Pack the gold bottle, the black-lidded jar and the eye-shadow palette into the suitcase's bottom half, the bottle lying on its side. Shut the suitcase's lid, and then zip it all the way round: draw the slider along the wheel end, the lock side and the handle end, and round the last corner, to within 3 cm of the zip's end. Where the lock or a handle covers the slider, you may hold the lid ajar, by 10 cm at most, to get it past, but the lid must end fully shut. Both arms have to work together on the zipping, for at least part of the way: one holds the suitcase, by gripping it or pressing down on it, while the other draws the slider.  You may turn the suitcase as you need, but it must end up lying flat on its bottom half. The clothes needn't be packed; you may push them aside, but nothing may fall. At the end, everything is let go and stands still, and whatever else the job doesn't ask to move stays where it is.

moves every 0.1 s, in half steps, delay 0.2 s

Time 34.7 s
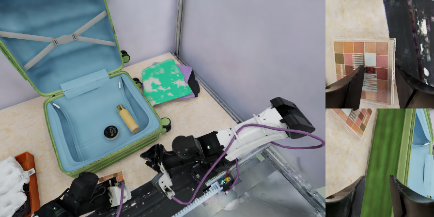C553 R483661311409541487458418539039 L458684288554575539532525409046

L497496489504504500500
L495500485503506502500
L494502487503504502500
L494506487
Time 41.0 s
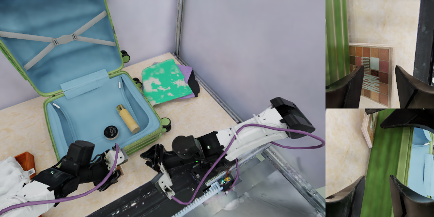C553 R483661311409541487458418539039 L457671302553577536553504415047

L491498516506496506500
L489500515507496504500
L490500513507496504500
L490500513507496504500
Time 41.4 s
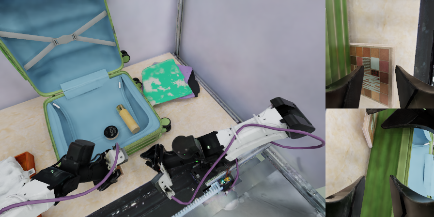C553 R483661311409541487458418539039 L457670302553577536552504415047

L492500514507496504500
L492500514507496504500
L492500514507496504500
L492500514507496504500
L492500514507496504500
L490500513507496504500
L492500514507496504500
L492500514507496504500
L490500513507496504500
L490500513507496504500
L492500514507496504500
L492500514507496504500
L492500514507496504500
L492500514507496504500
L490500513507496504500
L492498514507496504500
L492500514507496504500
L492500514507496504500
L490500513507496504500
L490500513507496504500
L492500514507496504500
L490500513507496504500
L492500514507496504500
L492500514507496504500
R487508495 L492500514507496504500
R474518490498500499500 L490500513507496504500
R440534480493500501500 L492500514507496504500
R415548472490502501500 L492500514507496504500
R396534469487504511500 L492500514507496504500
R379500466484504523500 L492500514507496504500
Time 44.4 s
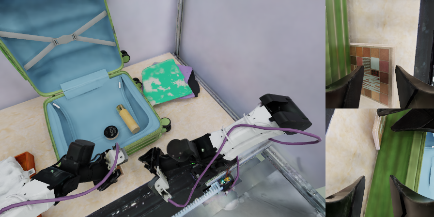C553 R480669310413548487451421537039 L457670302553577536552504415047

R370452470484506539500 L492500514507496504500
R383452479485506535500 L490500513507496504500
R408462484489504528500 L492500514507496504500
R422470488492504523500 L490500513507496504500
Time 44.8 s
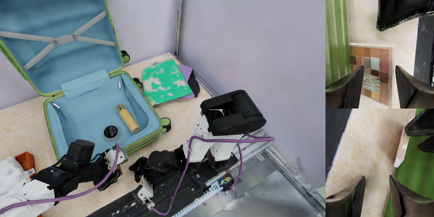C553 R468680306416552486447425539038 L457670302553577536552504415047

R442470492492504518500 L492498514507496504500
R449466492493502517500 L496496516508496502500
R459466491494500515463 L503494520510498499500
R464466491494498515463 L504492521510498499500
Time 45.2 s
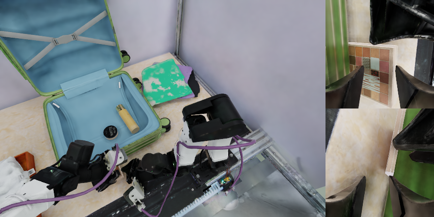C553 R462681305413548487451423541037 L455671301551579535553504415047

R466468490492498514475 L505492519510498499500
R476474493494498510500 L505492519511498497500
R477474496494500510500 L505492519511498497500
R477472496496500511500 L505492519511498497500
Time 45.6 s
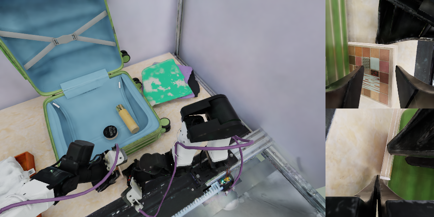C553 R460680304413547487452422541000 L455671301550579535553504415047

R479472497496500511500 L505492519510498499500
R479472497496500511500 L505492519511498497500
R479472497498500512500 L505492519511498497500
R480472498498500512500 L505492519511498497500
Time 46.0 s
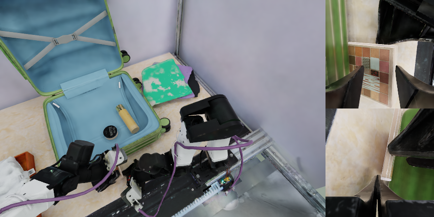C553 R460680304413547486452423542000 L455671301550579535553504415047

R480472498499500511500 L505492519510498499500
R480470498499500511500 L505492519511498497500
R480470498500500512500 L505492519511498497500
R481470496499500513500 L505492519511498497500
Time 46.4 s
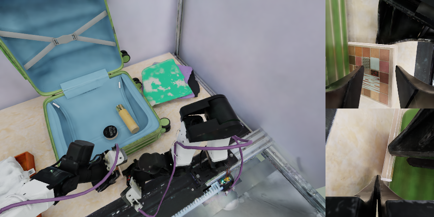C553 R459681304413547486451424543000 L455671301550579535553504415047

R481468496499500513500 L504492521511498497500
R481468496499500513500 L505492519511498497500
R483470497499500513500 L505492519511498497500
R483470497499500513500 L505492519511498497500
R483470497499500513500 L505492519511498497500
R494472499499500513500 L505492519511498497500
R506474501499500513500 L505492519511498497500
R520470505499500513500 L505492519511498497500
R535468506499500513500 L505492519511498497500
R543458509499500513514 L505492519511498497500
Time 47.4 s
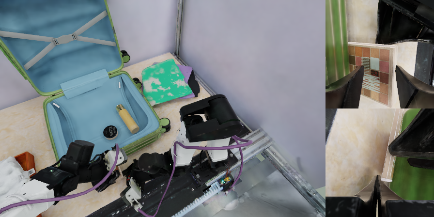C553 R459681304413548486451424543000 L455671301550579535553504415047

R551456508500500509509 L505492519511498497500
R548468509502500504540 L505492519511498497500
R558506508504500489529 L505492519511498497500
R566560510509500473523 L505492519511498497500
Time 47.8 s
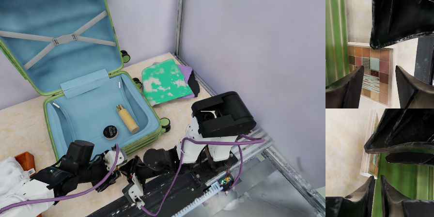C553 R459668304407534485463419545014 L455671301550579535553504415047

R568596509510500462500 L505492519511498497500
R568610509510500458500 L505492519511498497500
R568612511511500456500 L505492519511498497500
R568612511510500458500 L505492519511498497500
